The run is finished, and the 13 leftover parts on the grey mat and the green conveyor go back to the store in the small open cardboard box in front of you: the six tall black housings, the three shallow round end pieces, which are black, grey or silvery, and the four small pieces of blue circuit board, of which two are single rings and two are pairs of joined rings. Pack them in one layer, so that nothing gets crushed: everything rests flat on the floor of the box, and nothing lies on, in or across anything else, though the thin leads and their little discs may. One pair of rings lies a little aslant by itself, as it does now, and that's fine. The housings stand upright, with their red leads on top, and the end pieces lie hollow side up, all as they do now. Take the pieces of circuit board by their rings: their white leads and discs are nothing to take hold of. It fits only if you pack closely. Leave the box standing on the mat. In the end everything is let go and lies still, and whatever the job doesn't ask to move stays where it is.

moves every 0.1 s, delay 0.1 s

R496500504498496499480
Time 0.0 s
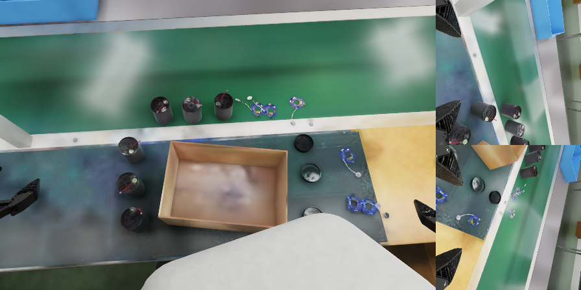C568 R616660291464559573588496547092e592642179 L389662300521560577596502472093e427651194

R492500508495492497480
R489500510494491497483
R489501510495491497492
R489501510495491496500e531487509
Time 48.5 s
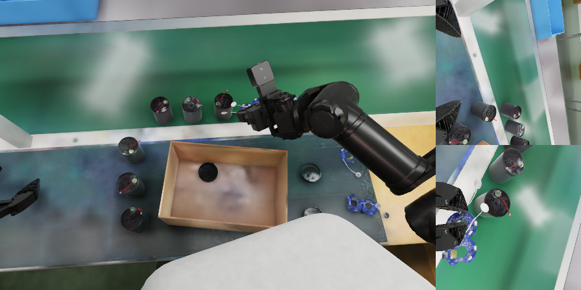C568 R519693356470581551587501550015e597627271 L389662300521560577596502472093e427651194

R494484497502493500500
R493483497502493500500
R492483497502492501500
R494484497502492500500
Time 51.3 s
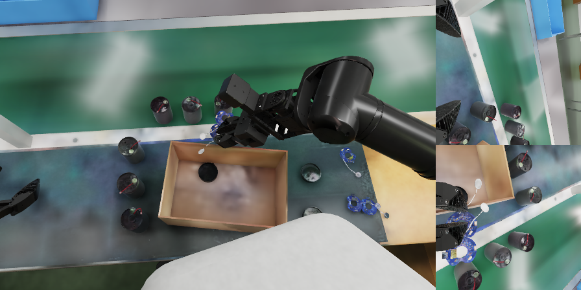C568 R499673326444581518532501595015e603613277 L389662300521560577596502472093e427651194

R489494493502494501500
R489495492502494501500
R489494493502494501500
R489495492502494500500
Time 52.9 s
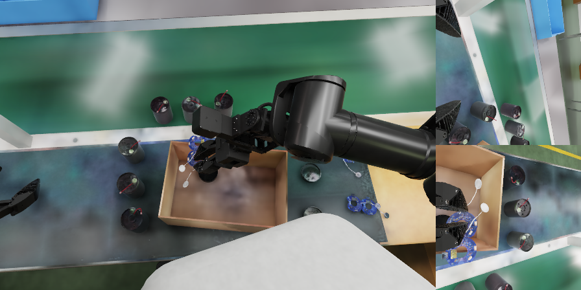C568 R485674308440580500501501600015e598612280 L389662300521560577596502472093e427651194

R493495497502497501500
R493495498502497501500
R493495498502497501500
R494495500502498500500
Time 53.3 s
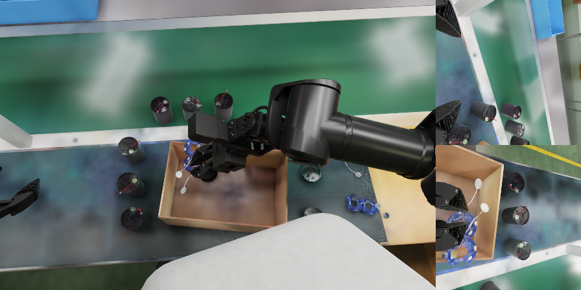C568 R484675305440580497497502600015e597612280 L389662300521560577596502472093e427651194

R494495500502498501500
R494495499502497501500
R496495500
R495495500
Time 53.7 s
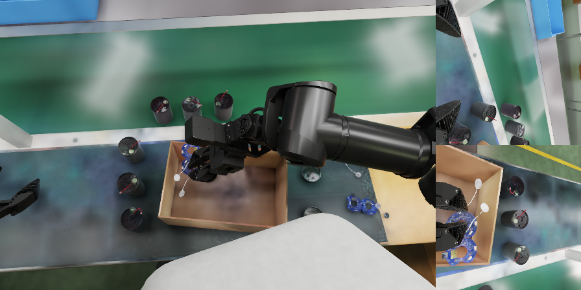C568 R483675303441580495494502600015e596612281 L389662300521560577596502472093e427651194

R494495500502498501500
R494495500
R495495500
R495495501502498501500
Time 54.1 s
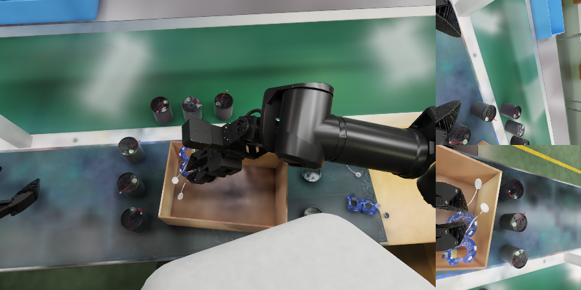C568 R481675302441580494492501600015e595612281 L389662300521560577596502472093e427651194

R495495500
R495495501
R495495501502498501500
R495495500
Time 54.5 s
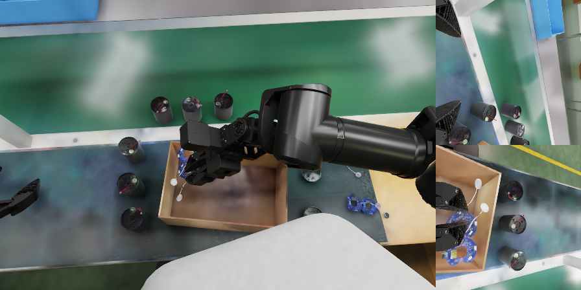C568 R481675300441580493490501600015e595612282 L389662300521560577596502472093e427651194

R496495501
R496495502
R497495503
R497495503
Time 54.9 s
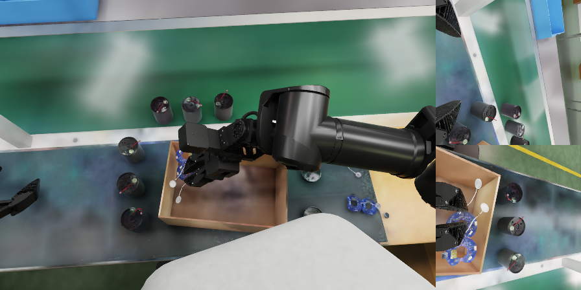C568 R480675300441580493489501599015e594612282 L389662300521560577596502472093e427651194

R497495503
R498496503
R499497502
R499498502
hold
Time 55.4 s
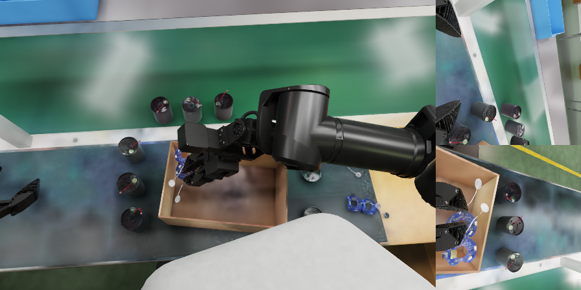C568 R479674300440580493489500599015e594612282 L389662300521560577596502472093e427651194

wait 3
R497504502499501500500
R493509503499503500500
R495509502
R498511498
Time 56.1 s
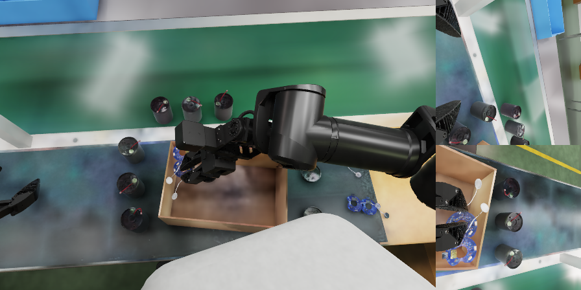C568 R478675302440580495491500600015e593613282 L389662300521560577596502472093e427651194

R500514499
R501518497
R502519497
R502518497
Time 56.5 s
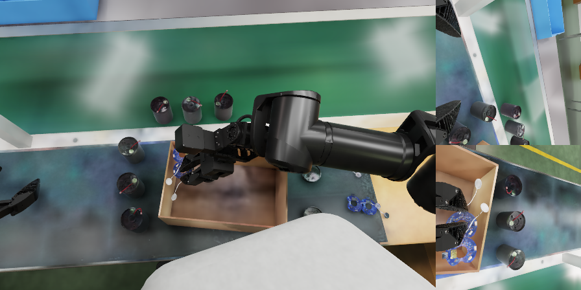C568 R477680302439579495492499600015e592615281 L389662300521560577596502472093e427651194

R502514497
R502514497
R501516498
R501519497
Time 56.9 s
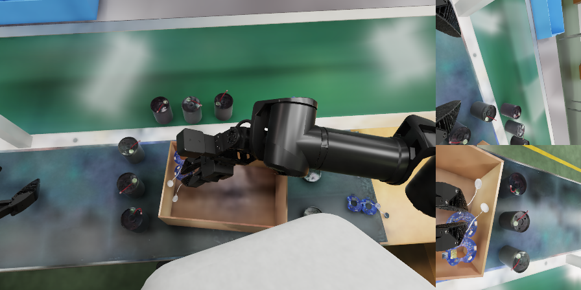C568 R477685302439579496492499600015e592617280 L389662300521560577596502472093e427651194

R501519496
R501518496
R502514497
R501514497e498510495
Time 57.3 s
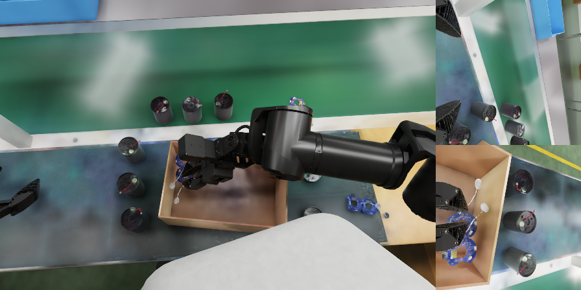C568 R477691302440580495492500600015e592619279 L389662300521560577596502472093e427651194

R500515498e497511494
R500517497
R500517498
R501518498
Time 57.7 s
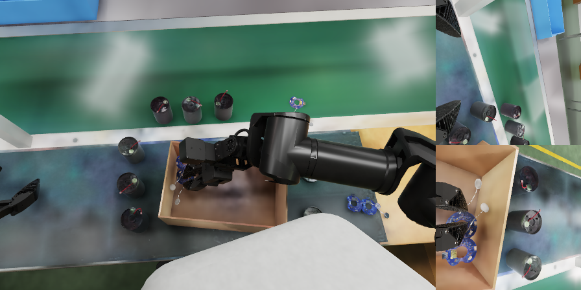C568 R477696302440580496492499600015e591622277 L389662300521560577596502472093e427651194

R501518497
R501514497
R500513497
R499513499
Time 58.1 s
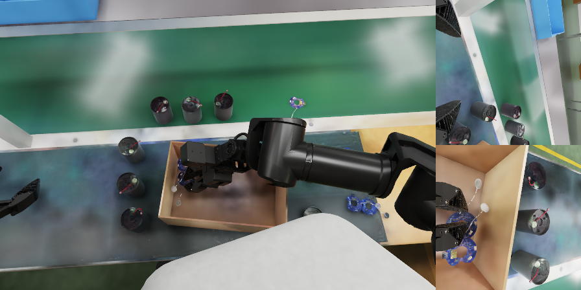C568 R477701303440580495492500600015e590624277 L389662300521560577596502472093e427651194

R500514499
R500513499
R500512498
R500511498
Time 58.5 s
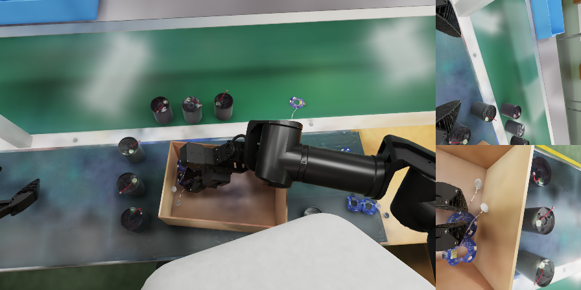C568 R476705303440580495492500600015e588625276 L389662300521560577596502472093e427651194

R501510498
R500509498
R501509498
R501508497
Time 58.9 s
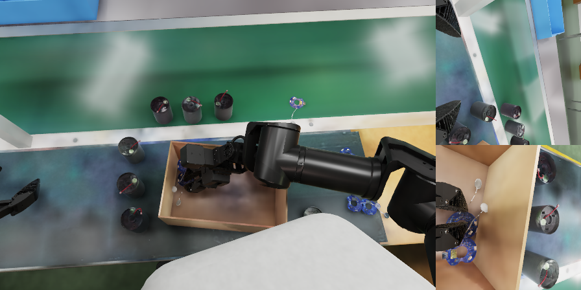C568 R476708304440580495492500600015e588626276 L389662300521560577596502472093e427651194

R501508497
R501507497
R501507497
R501507497
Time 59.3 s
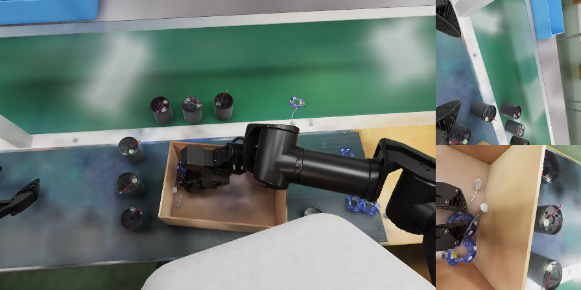C568 R476710304440580495492500600015e587627275 L389662300521560577596502472093e427651194

R501507497
R501507497
R501507497
R501505497
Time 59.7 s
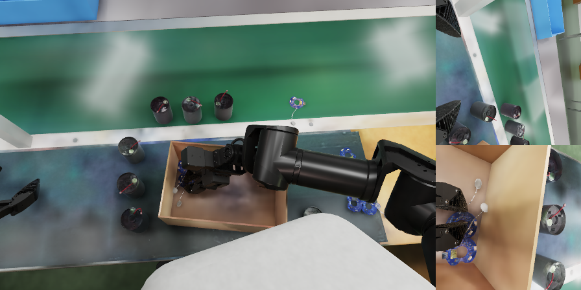C568 R476711304440580495492500600015e587627275 L389662300521560577596502472093e427651194

R501505497
R501506497e498506495
R501507497e498507495
R500506496
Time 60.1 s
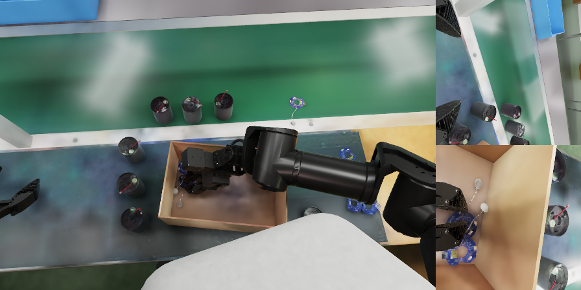C568 R476713304440580495491500600015e586628274 L389662300521560577596502472093e427651194

R500503498
R500502498
R500502498
R501502498
R501502498
R501502498
R501501499
R501501499500500499514
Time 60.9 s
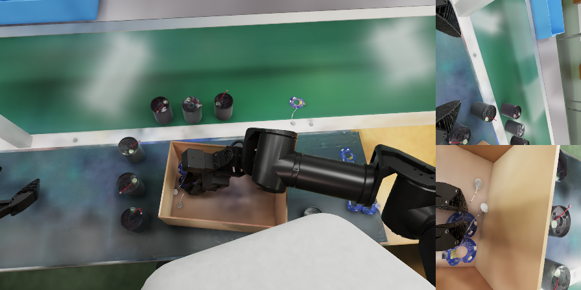C568 R476714303440580495492500600015e586629274 L389662300521560577596502472093e427651194

R500501499500500499506
hold
hold
hold
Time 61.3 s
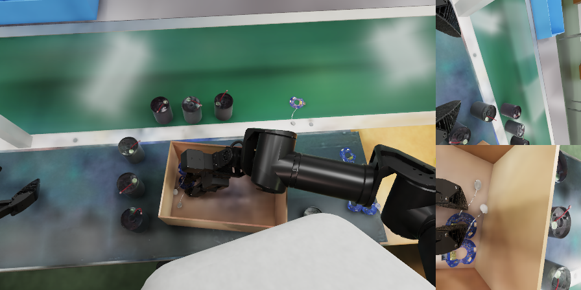C568 R476714303440580495492500600021e586629274 L389662300521560577596502472093e427651194

hold
R501494500
R501488499
R500484500
R499482502
R499481502
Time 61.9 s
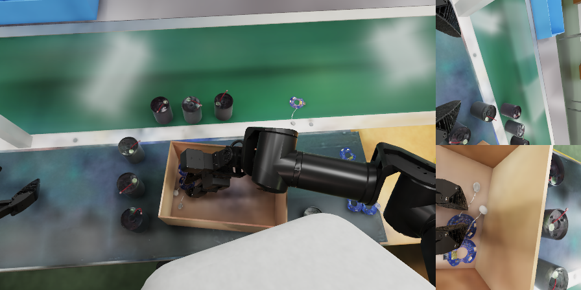C568 R477711302441581494491501600021e587628274 L389662300521560577596502472093e427651194

R499481500
R499481500
R500482500
R500482501
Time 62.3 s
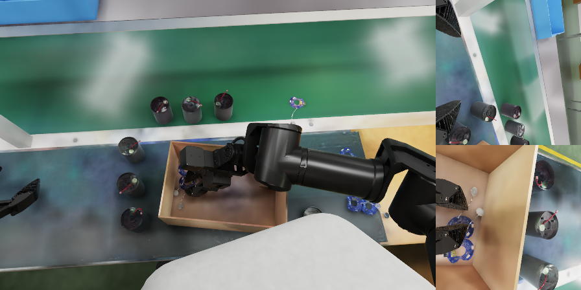C568 R477705301441581494492501600021e589626275 L389662300521560577596502472093e427651194

R500481500
R499481501
R499481502e503499499
R498481502e502500499
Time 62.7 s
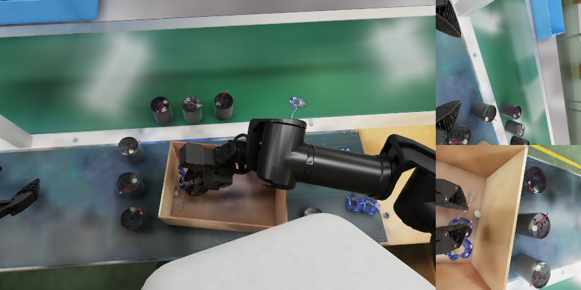C568 R478699301441581494492501600021e590625276 L389662300521560577596502472093e427651194

R498482501
R498482500
R499482501
R498481502
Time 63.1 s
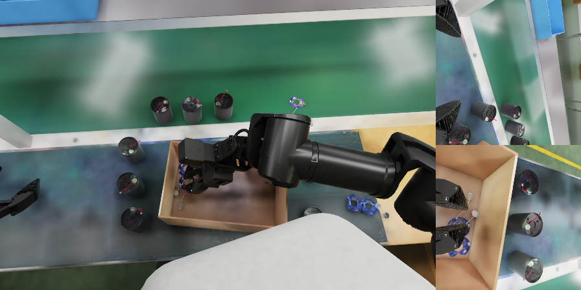C568 R478693301441581495492501600021e591624276 L389662300521560577596502472093e427651194

R499482502
R499481502
R498481502
R498481502
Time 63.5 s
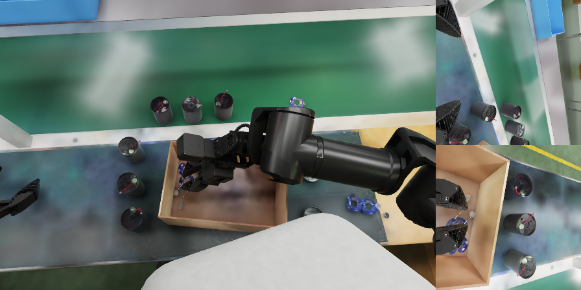C568 R478687301441581494492501600021e591622278 L389662300521560577596502472093e427651194

R498481502
R498481501
R498481502
R498481502
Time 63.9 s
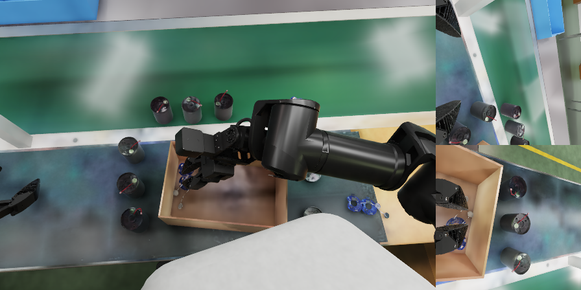C568 R478681301441581494492501600021e591620279 L389662300521560577596502472093e427651194

R498481502
R497480501501498501500e497497503
R497481501501497500500e495495505
R500483501501496499500
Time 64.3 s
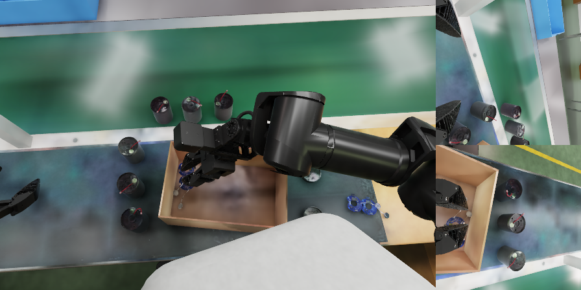C568 R478675301442581494491501600021e591618280 L389662300521560577596502472093e427651194

R504484501501495498500
R510489502501495497500
R513493503501495497500
R514495504501495497500
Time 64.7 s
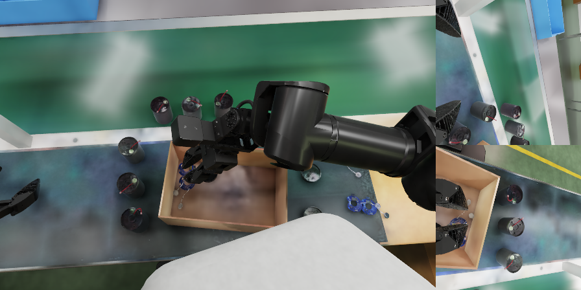C568 R481671301445583490484501599021e591613283 L389662300521560577596502472093e427651194

R514495503501495497500
R514496503502496497500
R515497503502496497500
R514497502501495498500
